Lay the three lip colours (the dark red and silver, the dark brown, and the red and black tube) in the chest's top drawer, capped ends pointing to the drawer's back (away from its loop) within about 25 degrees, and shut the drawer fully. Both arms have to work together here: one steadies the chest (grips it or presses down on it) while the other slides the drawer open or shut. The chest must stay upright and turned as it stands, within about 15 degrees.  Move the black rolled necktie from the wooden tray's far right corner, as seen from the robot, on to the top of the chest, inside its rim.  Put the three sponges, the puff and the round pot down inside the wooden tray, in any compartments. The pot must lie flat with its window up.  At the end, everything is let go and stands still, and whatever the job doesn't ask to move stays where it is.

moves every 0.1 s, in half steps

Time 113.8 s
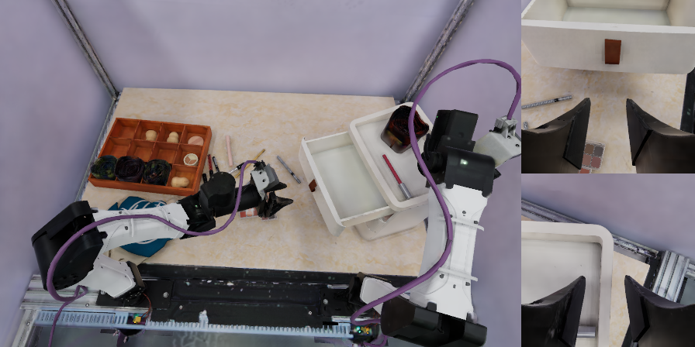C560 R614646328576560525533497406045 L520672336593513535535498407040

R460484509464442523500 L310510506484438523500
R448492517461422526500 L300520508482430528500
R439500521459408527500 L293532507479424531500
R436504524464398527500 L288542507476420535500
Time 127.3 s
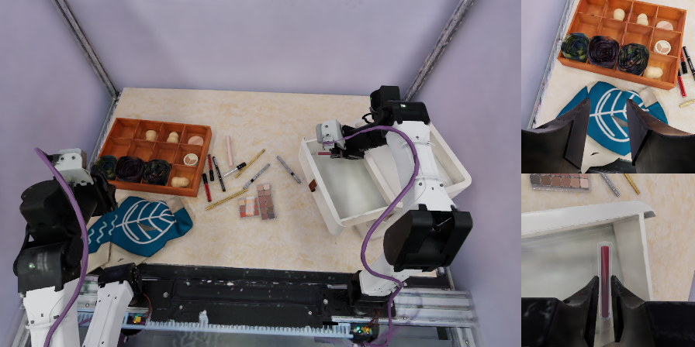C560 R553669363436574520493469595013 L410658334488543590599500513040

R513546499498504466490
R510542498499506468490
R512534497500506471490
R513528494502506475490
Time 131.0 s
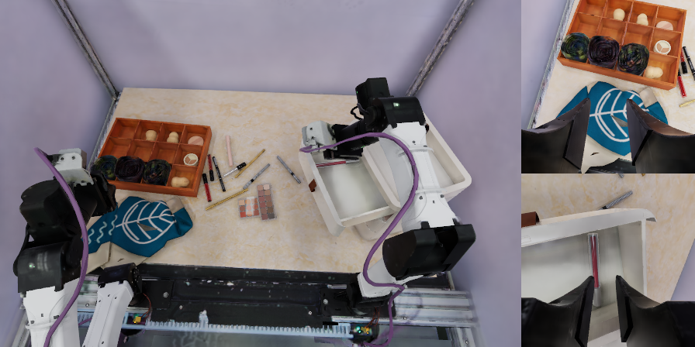C560 R551660360453585524490468594025 L410658334488543590599500513040

R433418506497534503500
R391446520491546510500
R354502517479558516500
R342534514471572519500
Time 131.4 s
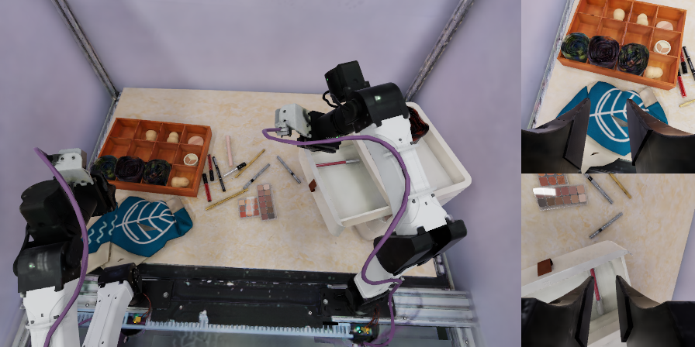C560 R532651358453584527504472596025 L410658334488543590599500513040

R345558510472586521500
R347574511472594521500
R354596517470602522500
R355608528472606521500
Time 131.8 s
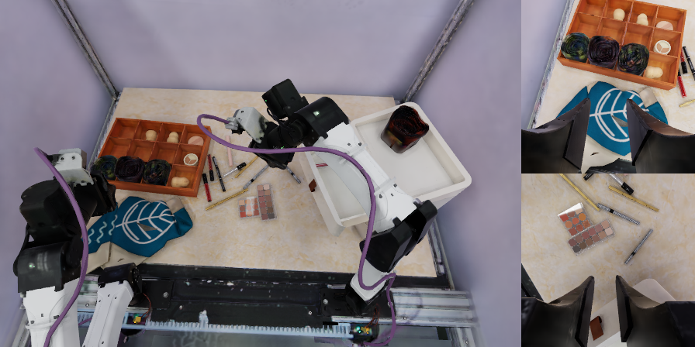C560 R509662353458587527539490591025 L410658334488543590599500513040

R355614539477610521500
R352616546481610522500
R351612554489608525500
R350606561496606526500
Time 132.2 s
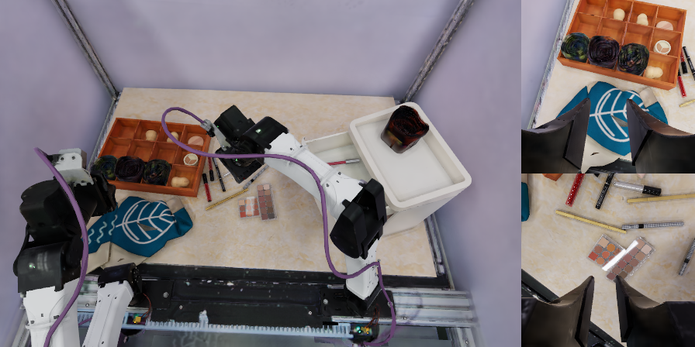C560 R488683353470591530576504565025 L410658334488543590599500513040

R356582565505594531500
R361558567513584534500
R387534557516566530500
R409520552516552526500
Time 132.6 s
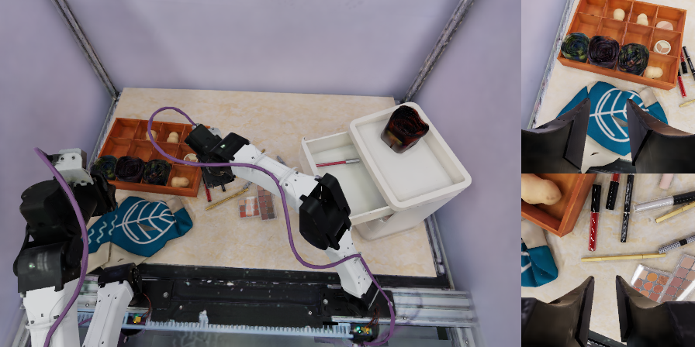C560 R472696356474589537592511537025 L410658334488543590599500513040

R434510543513536520500
R450506535511528515500
R463502530511516510500
R469502525510510507500
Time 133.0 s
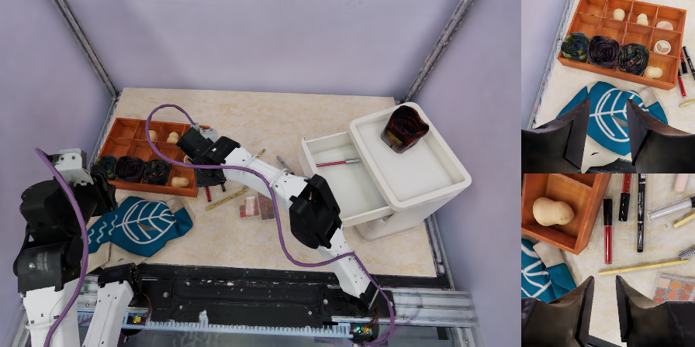C560 R465699357474588540595517525025 L410658334488543590599500513040

R477500521511504504500
R480498524511504504500
R484498523512504503500
R485498524512504503500
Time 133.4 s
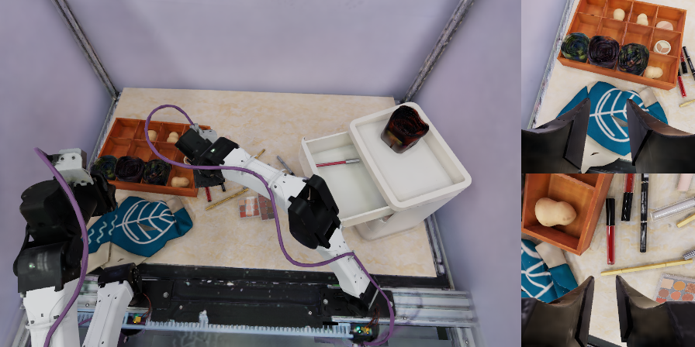C560 R464699357474588540596518524025 L410658334488543590599500513040

R485498524512504503500
R486498524512502501500
R488498523510502502500
R490500517507502501500
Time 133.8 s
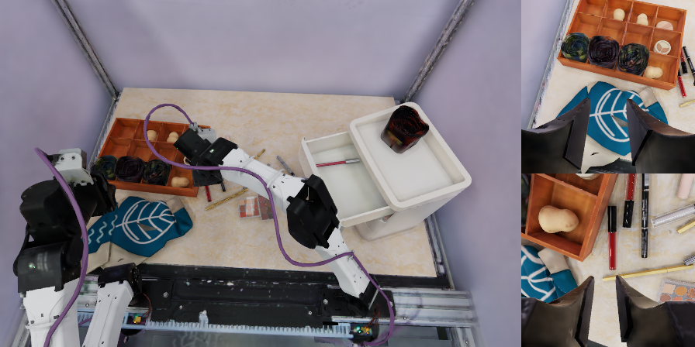C560 R462699359473586543596518523025 L410658334488543590599500513040

R494498511
R498496505
R498494501
hold
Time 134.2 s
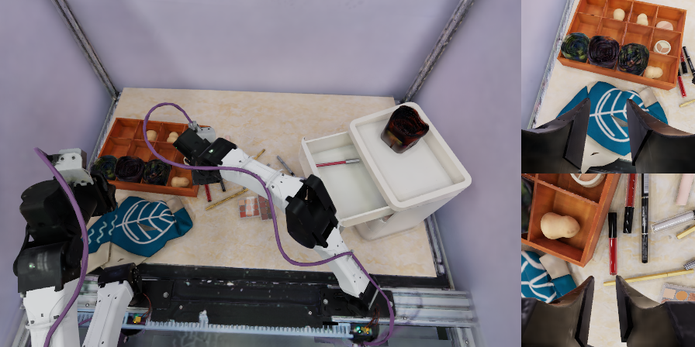C560 R462699360473585545596518523025 L410658334488543590599500513040

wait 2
R503502497
R503502497
R503502497
R503502497
R503502497
R503502497
R498508510504498500505
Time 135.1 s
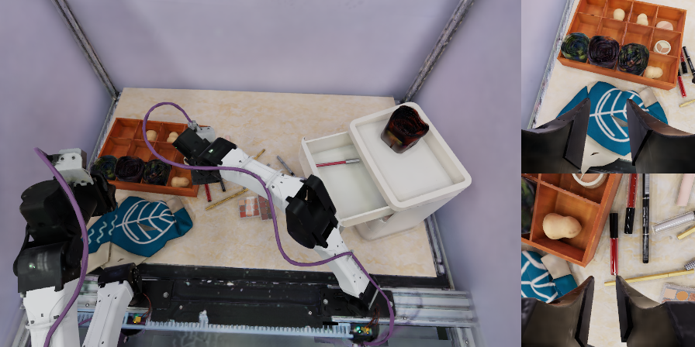C560 R461699360473585545596518523025 L410658334488543590599500513040

R493516523511496500505
R492540530514494498500
R492566536515494495500
R495590528508496494500
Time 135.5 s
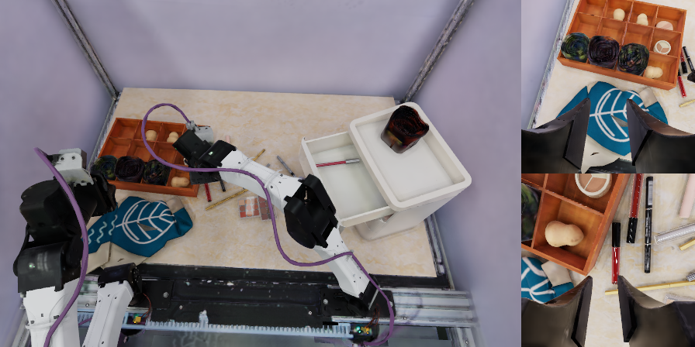C560 R460702363471582549595517526029 L410658334488543590599500513040

R495596522503498497500
R498586516
R499572513
R501554513
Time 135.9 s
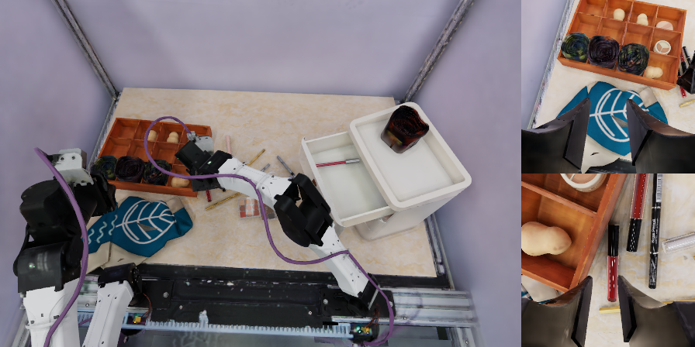C560 R459713363473583548595516527029 L410658334488543590599500513040

R501544513503500501500
R508542507499500498500
R514542502498500495500
R516538502497500493500
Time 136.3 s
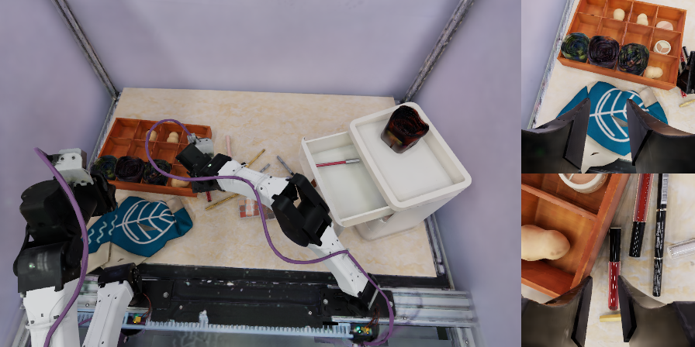C560 R459716364472583549595516527029 L410658334488543590599500513040

R516534502498500495500
R515528504
R515526504
R513522505
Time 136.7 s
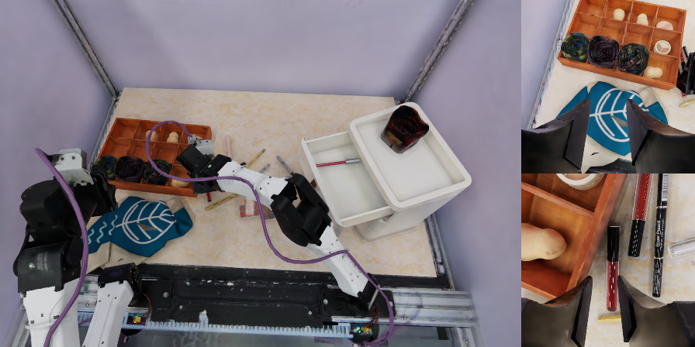C560 R459717363473583548595516527029 L410658334488543590599500513040

R513522505
R511520504
R505514502
R503508503
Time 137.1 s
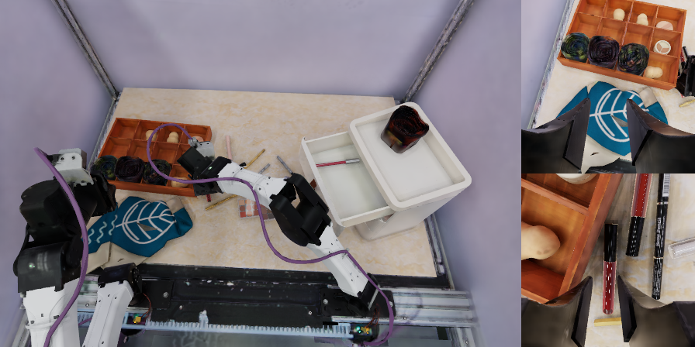C560 R460719363473584548595515527029 L410658334488543590599500513040

R503504503
R503502503
R505502502
R505502502
R504502500
R504502500
R504502500
R504502498
hold
R504502498
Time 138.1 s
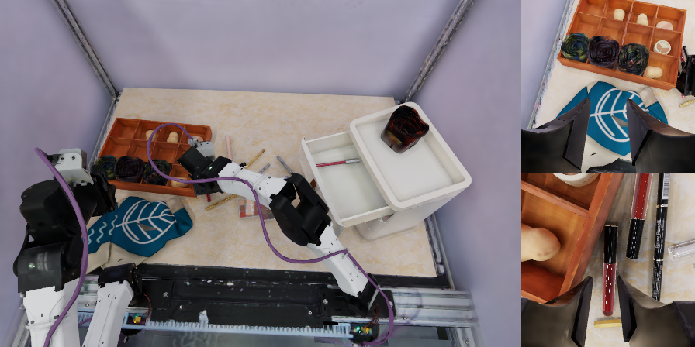C560 R459719363473583548595515527029 L410658334488543590599500513040

R502502499497502499471
R502502499497502499471
R502502499497500499482
R499500498499500498489
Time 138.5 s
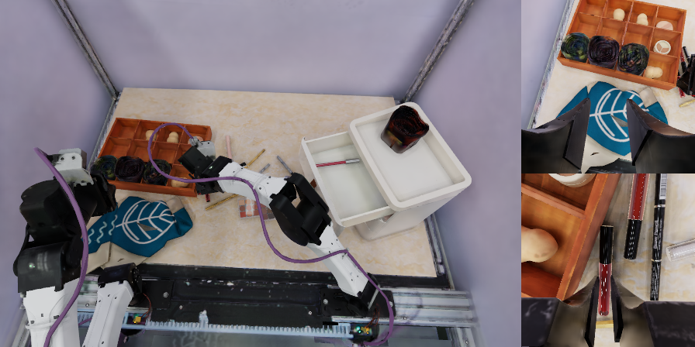C560 R460720364473583548595515527013 L410658334488543590599500513040

R498500496499500498489
R498500496499500498489
hold
hold
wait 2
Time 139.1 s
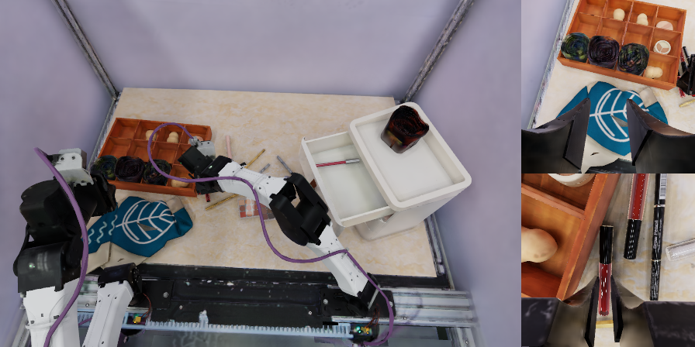C560 R460720364474584548595515527013 L410658334488543590599500513040

hold
R509490490
R520482480498502496490
R531464471498504496490
R544448461498506496490
R559426452497514497490
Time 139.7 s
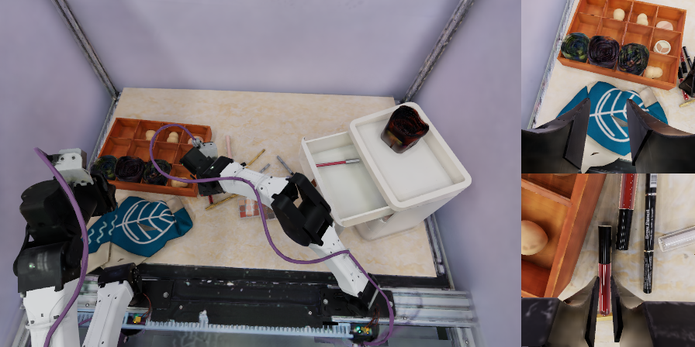C560 R464720361477586546596512525012 L410658334488543590599500513040

R559402450498518501490
R565364449502532510490
R573332448506542519490
R590312447507554525490
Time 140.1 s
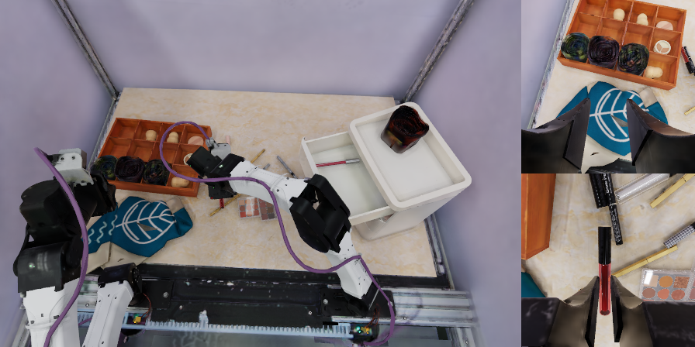C560 R476708353486588545599511511012 L410658334488543590599500513040

R601306451509562529490
R611318455509568529490
R625338457506574528490
R640356459504578524490
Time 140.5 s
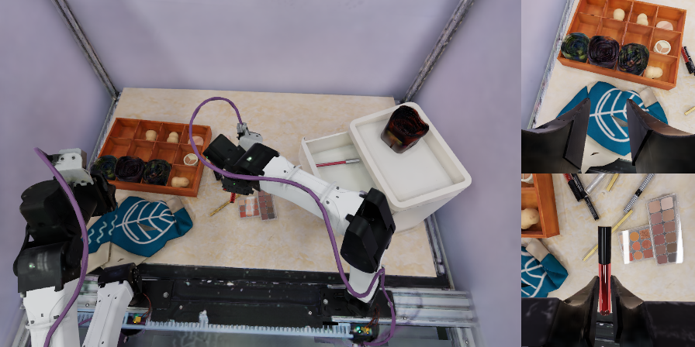C560 R489681346488585551596523483012 L410658334488543590599500513040

R650366463504582524490
R664374470508588523490
R668378473510590522490
R673386480514590522490
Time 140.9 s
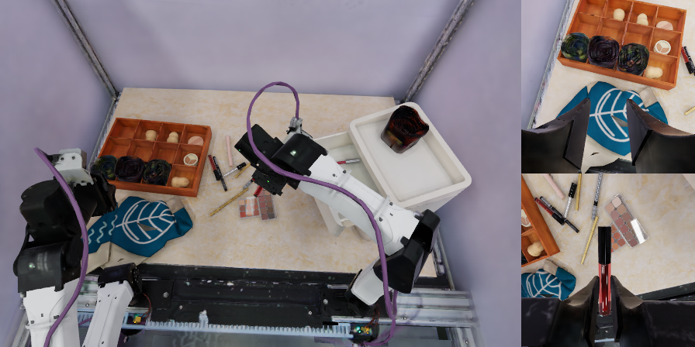C560 R511665341502585553580531448012 L410658334488543590599500513040

R675394485517590523490
R680416496521588523490
R681436502526588523490
R665466501525578522490
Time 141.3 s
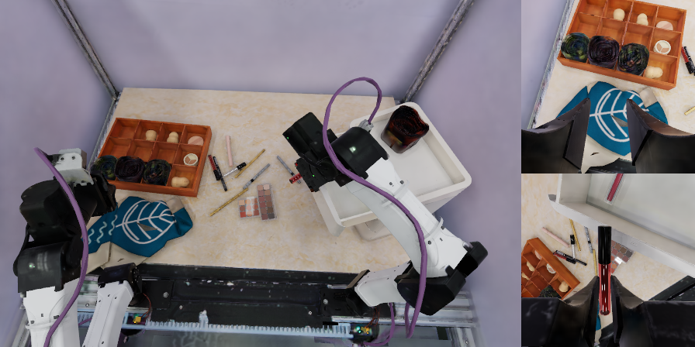C560 R536654341517582555548542423012 L410658334488543590599500513040

R650494497521568517490
R617502487513550510490
R589496484510536507490
R559486489511522504490
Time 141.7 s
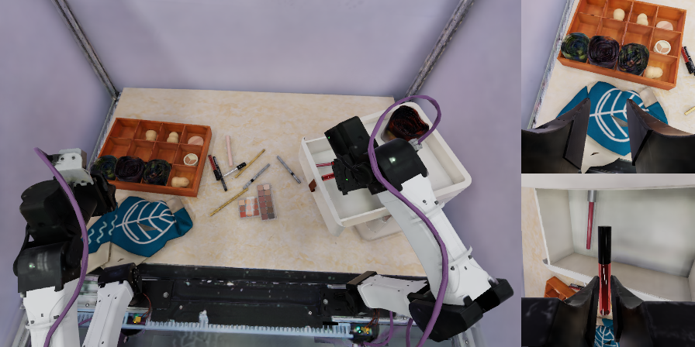C560 R555654339528581551524546414012 L410658334488543590599500513040

R543486489510516502490
R530484493510512502490
R523484496512510503490
R517484499512508503490
